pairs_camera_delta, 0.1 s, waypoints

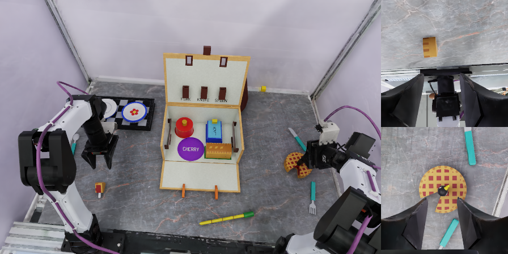R 443 110 863, -15 -19 97, 98 -15 12, 46. L -321 137 844, 4 76 64, 100 1 -7, 53. Camera 884, 2 -55 -83

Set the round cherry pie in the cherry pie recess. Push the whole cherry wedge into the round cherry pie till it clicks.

R: position x=+0 y=-1 z=-1 rotation rx=+0.0 ry=+0.2 rz=+0.0 grip=-1 | L: position x=-22 y=+28 z=+12 rotation rx=-5.1 ry=-5.3 rz=-0.1 grip=-1
